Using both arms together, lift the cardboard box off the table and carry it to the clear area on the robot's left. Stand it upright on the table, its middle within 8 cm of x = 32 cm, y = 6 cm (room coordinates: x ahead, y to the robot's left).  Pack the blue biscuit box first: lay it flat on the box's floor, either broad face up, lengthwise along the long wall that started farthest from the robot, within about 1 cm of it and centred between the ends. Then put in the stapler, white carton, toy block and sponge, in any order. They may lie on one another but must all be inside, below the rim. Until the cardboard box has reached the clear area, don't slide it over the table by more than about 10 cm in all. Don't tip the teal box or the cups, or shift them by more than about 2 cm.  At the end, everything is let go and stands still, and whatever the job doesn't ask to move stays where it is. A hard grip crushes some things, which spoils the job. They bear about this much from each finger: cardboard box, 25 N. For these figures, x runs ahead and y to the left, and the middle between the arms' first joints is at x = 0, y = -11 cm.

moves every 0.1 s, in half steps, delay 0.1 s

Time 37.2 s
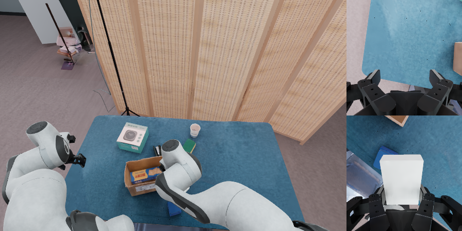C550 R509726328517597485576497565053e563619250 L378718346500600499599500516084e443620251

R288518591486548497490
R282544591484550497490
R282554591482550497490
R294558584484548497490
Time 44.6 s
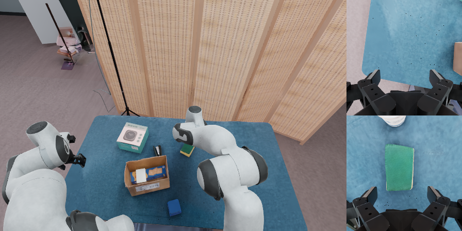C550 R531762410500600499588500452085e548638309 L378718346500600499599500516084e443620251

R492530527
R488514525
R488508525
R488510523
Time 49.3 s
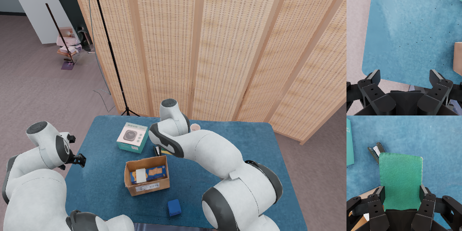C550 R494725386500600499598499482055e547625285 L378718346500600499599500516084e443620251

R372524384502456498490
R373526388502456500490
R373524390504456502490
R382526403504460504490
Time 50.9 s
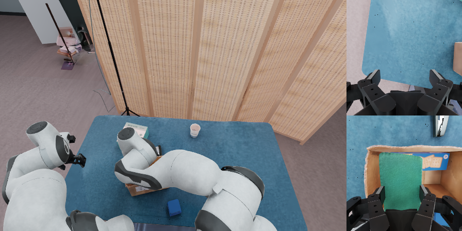C550 R455734352502600500597499523055e539625280 L378718346500600499599500516084e443620251

hold
R498496500
R498494500
R498494500
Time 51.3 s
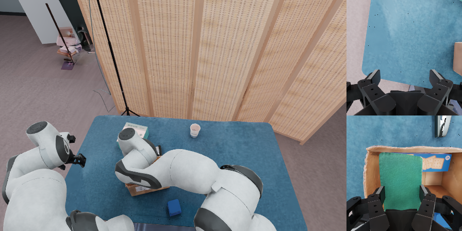C550 R455735352501600499597499524055e539625281 L378718346500600499599500516084e443620251

R498494500
R498494500
R498494500
R500496500
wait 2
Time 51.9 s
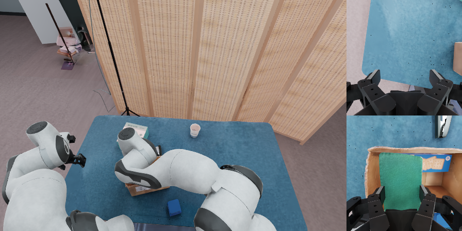C550 R455735353501600500597499524055e538625282 L378718346500600499599500516084e443620251

hold
R503524492500504500490
R503552488
R501588488
R499620492
R498626496
R496620500
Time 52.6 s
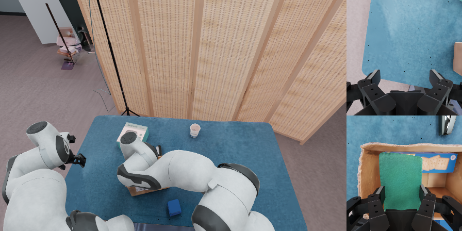C550 R455746351500600499597500524055e536627285 L378718346500600499599500516084e443620251

R494592502
R494566504
R498536504504506500521
R502516502504506500521
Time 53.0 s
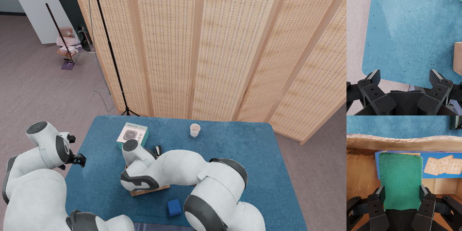C550 R454757351501600498597500524055e533631290 L378718346500600499599500516084e443620251

R504506502504504498521
R506504500504504498516
R515474493504504498500
R523444486504504498500
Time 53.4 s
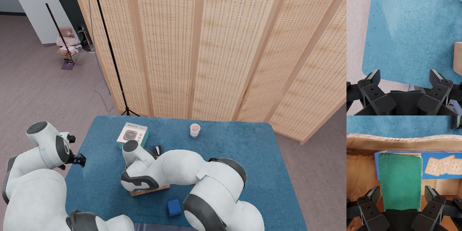C550 R454758351500600498597500524076e533630289 L378718346500600499599500516084e443620251

R540402473
R555368460500504496500
R578378442496502498500
R593400427492502499500
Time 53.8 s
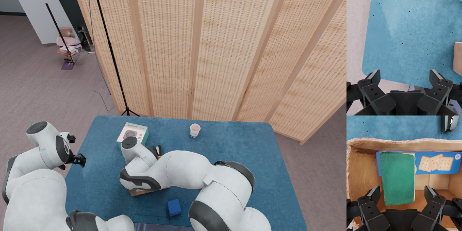C550 R458743350502600499597498523076e538626282 L378718346500600499599500516084e443620251

R589444429492500499510
R579478436492502499510
R585502427490500501510
R596512418486500501500
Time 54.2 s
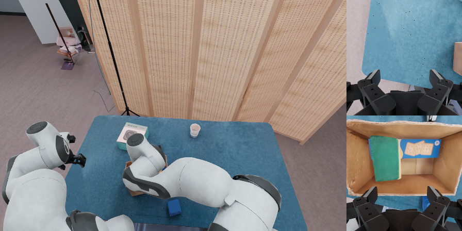C550 R467735343503600497597497524085e545621271 L378718346500600499599500516084e443620251

R619526404484500499500
R636532395486500499500
R625536406488502499500
R608536417490502501500
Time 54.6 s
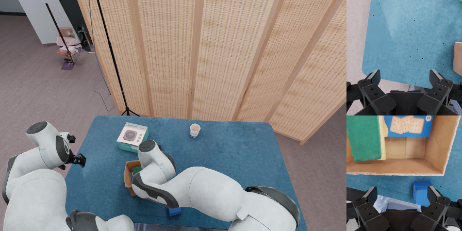C550 R482740332506599490597497526085e551619264 L378718346500600499599500516084e443620251

R583534433494502504500
R566536445494502506500
R570554444494502506500
R578572440492502505500
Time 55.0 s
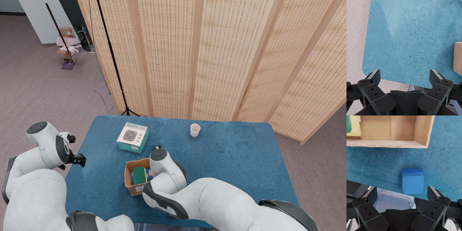C550 R494745323508599486596496527085e555618256 L378718346500600499599500516084e443620251

R570572444494502504500
R556566451496504504500
R534540467498504506500
R517520481500504506500
